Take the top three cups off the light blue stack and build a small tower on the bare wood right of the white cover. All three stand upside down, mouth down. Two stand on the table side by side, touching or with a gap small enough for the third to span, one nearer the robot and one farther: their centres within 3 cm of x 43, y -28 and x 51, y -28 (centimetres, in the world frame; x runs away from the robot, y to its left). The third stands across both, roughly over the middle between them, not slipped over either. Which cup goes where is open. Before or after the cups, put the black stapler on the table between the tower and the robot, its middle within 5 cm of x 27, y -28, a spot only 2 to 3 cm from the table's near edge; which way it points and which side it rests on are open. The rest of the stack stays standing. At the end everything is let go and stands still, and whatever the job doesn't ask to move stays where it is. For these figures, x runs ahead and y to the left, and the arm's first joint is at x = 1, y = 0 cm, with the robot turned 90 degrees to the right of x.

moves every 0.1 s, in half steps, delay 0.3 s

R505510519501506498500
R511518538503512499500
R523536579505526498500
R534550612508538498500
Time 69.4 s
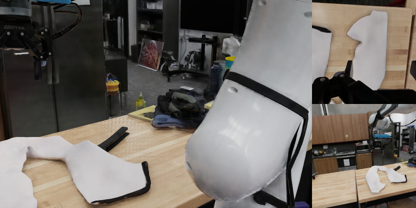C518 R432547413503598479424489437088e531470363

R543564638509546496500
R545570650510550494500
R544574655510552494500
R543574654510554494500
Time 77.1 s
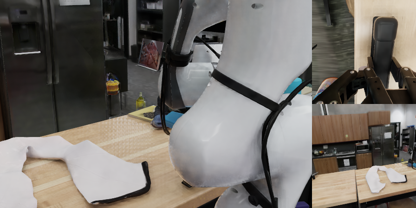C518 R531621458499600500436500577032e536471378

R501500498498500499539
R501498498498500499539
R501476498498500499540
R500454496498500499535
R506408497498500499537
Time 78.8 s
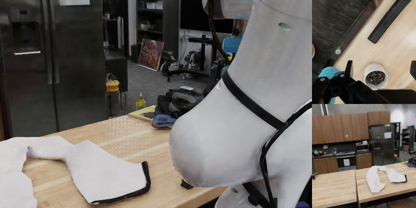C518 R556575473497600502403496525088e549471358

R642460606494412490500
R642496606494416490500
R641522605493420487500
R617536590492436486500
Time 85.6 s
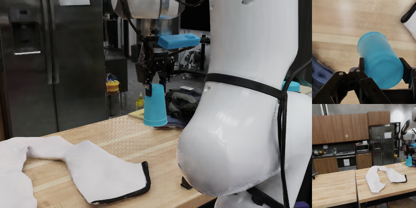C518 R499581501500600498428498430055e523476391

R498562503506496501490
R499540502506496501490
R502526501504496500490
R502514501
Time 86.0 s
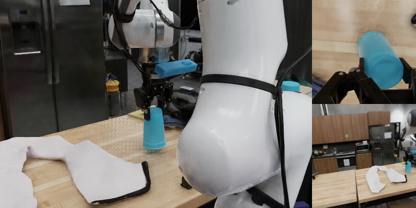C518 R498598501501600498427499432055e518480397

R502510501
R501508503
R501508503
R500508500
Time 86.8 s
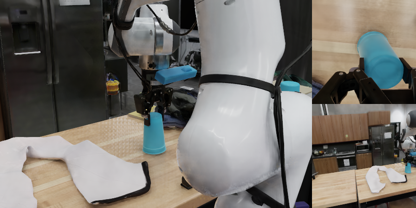C518 R498602502501600499428500431055e517480398

hold
R501498498502500501533
R501498498502500501533
R501498498500500500533
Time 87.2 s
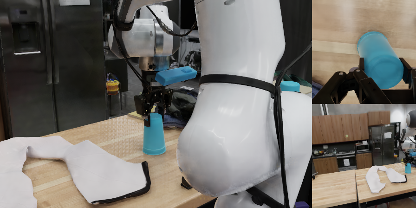C518 R498602502501600500428500430055e517480398

R499496497500500500526
R499474497500500500516
R499452497500500500507
R508412498
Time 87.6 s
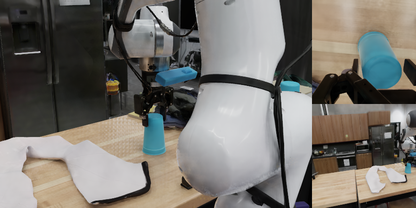C518 R498602502501600500428501430077e517480398

R516380495
R560370494
R601374494496504495500
R642400492496504495500
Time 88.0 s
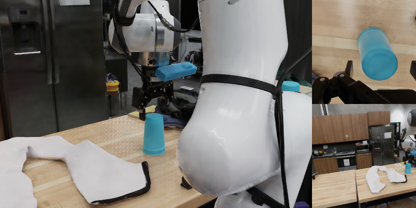C518 R497596502499600502429500430088e519479396

R662424492496502495500
R670440491494502494500
R668450490494500494500
R665452491494500494500
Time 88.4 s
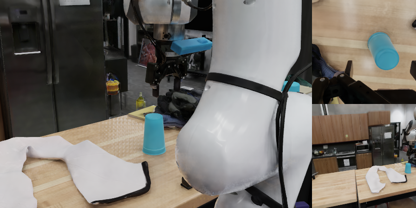C518 R510579503498600502428500430088e527475389

R664450493494498494500
R663446494494498494500
R664444497494498494500
R666450498494500494500
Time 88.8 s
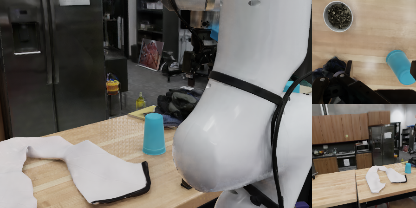C518 R536572502498600502428500431088e534473385

R666458498494500494500
R668478502494500494500
R668496506493500496500
R656516511491500495500
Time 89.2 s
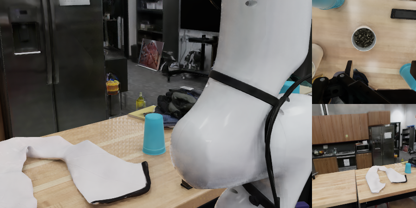C518 R561565501498600503428501431088e538473385

R646528512490500494500
R613528515490500494500
R587524516491500495500
R550512516491498495500
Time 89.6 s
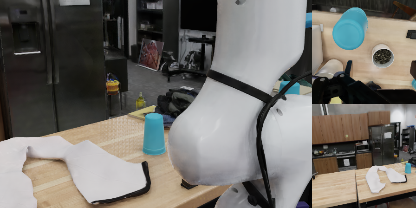C518 R583563500498600504428501431088e540474388

R526502515493498496500
R511494513492500498500
R506492510494500499500
R508490507494500499500
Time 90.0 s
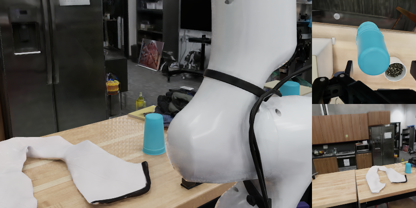C518 R598568500499600503428501431088e540477396

R509492505494500499500
R509494505
R506498506
R503500504
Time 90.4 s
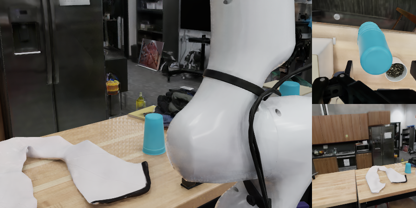C518 R598568501499600502428501431088e540478398

hold
hold
hold
R497498496
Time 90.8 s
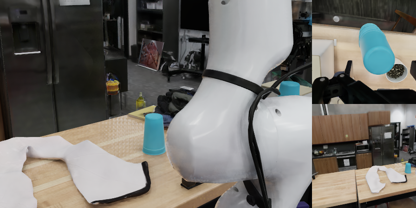C518 R599567502500600500428500431088e540479400

R497498498
R497498498
R495498497
R497500498
R497500498
R497500496
hold
R497512496
R497526496
R497542496
R498554499
R502556505
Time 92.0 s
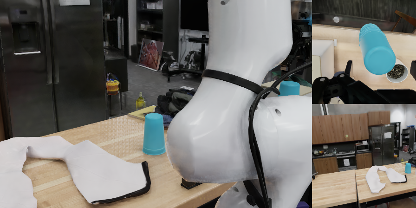C518 R599568502500600499428500431088e539479401

R504554509
R505542512
R505528512
R504520514505500496460
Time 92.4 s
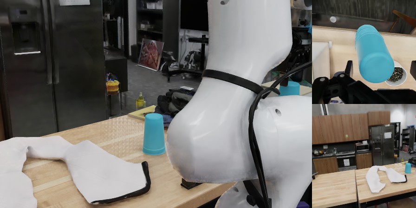C518 R598573500499600498428498431088e539480401

R504516514505500496460
R503514511504500497460
R503514511504500497460
R501490510504500497460
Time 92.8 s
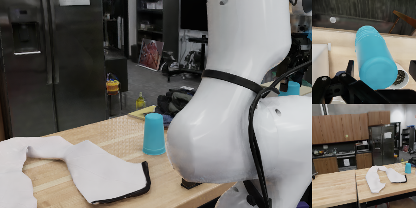C518 R598576500499600498428498431080e539480402

R499468506504500497460
R499434506502500497460
R500400504502500497460
R498378499
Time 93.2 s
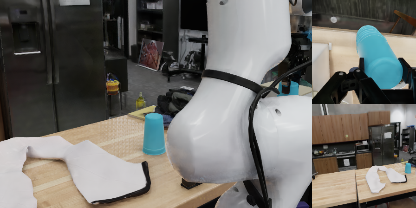C518 R598576500499600499428499431055e539480402

R499368497
R501368494
R504372493497504496490
R485378490496506495490
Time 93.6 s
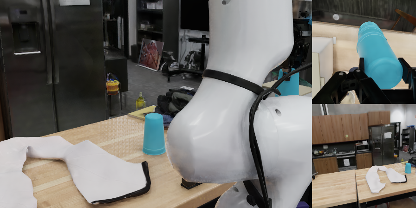C518 R598564502499600501429500429055e540478399

R466384488496506495490
R417428481494506494490
R374470476494506494490
R343514470496504495490
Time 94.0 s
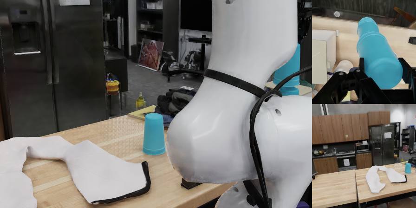C518 R596546501498600502430500429055e540476394

R329542462497504496490
R333560458
R339566457
R342568456504504497490
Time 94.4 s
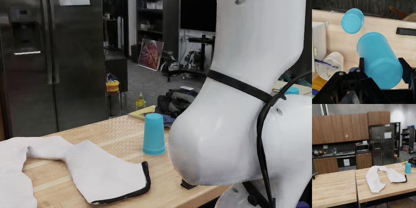C518 R578540500499600499429499429055e540474387

R343568457504504497490
R346566460505504496490
R347566463505504496490
R356580466505506496490
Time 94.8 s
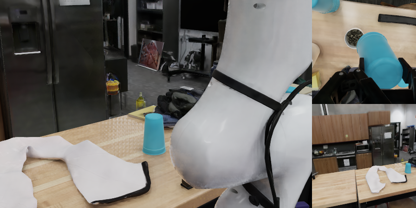C518 R551550495499600498429497429055e539472378

R366594469505506496490
R397620475505506496490
R419642480505504496490
R455654491505506496490
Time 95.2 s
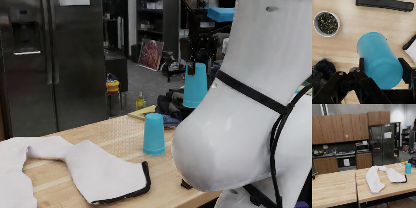C518 R529560490498600497429497429055e539471374

R478658499504506497490
R493630505504506497490
R498604508
R499576511
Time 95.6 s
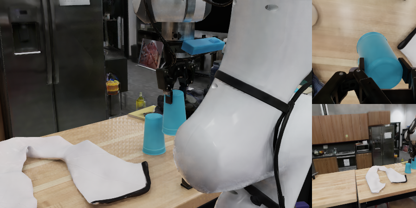C518 R513582486500600499429499429055e535471378

R499558511
R497536510
R498520508
R496510507
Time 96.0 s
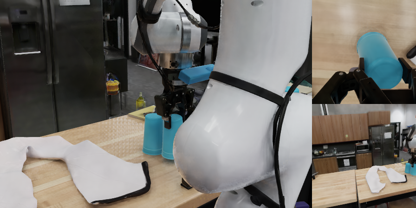C518 R513597486501600499428500431055e530473384

R496504507
R496504507
R496504507
R497504505
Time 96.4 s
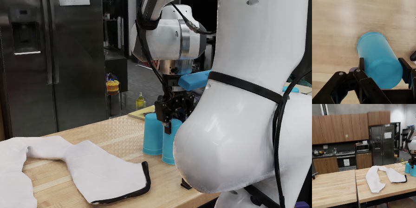C518 R513601486501600499427500431055e529474387

R499504502
hold
hold
hold
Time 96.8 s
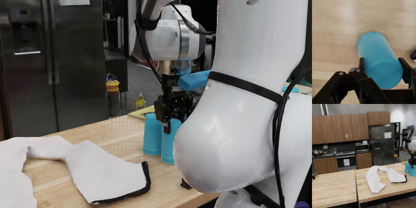C518 R512601487500600500428500431055e529474387

hold
hold
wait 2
R502500501500500500533
R502500501500500500533
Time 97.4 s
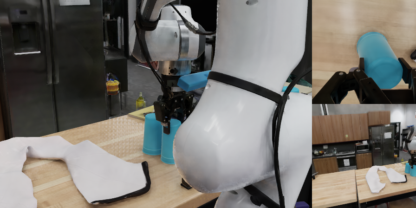C518 R512602487500600500428500431055e528474387

R502500501500500500533
R500498500500500500526
R498476499500500500516
R498454499500500500507
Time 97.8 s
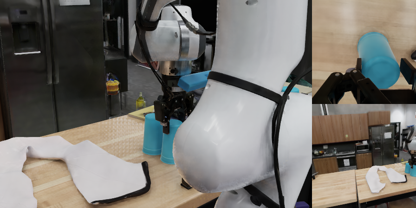C518 R513602487500600500428500431067e528474387

R504412500
R512374500
R554360502
R593362506
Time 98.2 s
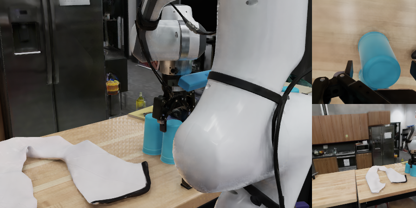C518 R512600487500600501428501431088e529474386

R633388507
R656414511
R664432513495500497500
R663440515493498496500
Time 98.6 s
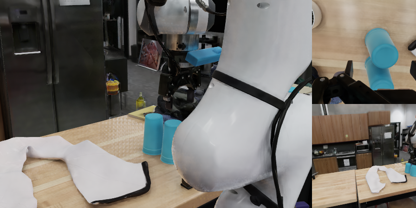C518 R519583490499600502428501431088e534472380

R660442517493498496500
R658442521493498496500
R657452525493500496500
R657460530493500496500
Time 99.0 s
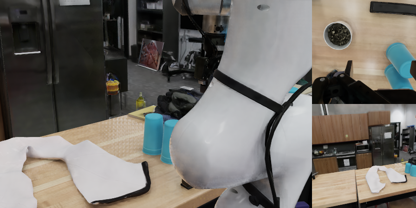C518 R544573492499600503428501431088e539471377

R658480533492500498500
R660494534492500498500
R651512533492500498500
R640522532492500498500
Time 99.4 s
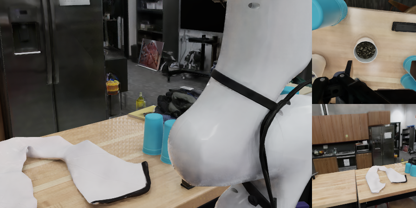C518 R568567495499600503428502431088e540472380

R608522528492498498500
R582516525492498498500
R544504520492498498500
R520494513492500498500
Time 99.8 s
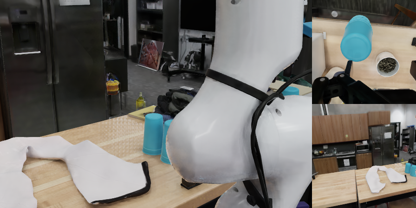C518 R589568498499600504427502431088e540475390

R505486507494500499500
R500482504
R497482501
R498482499
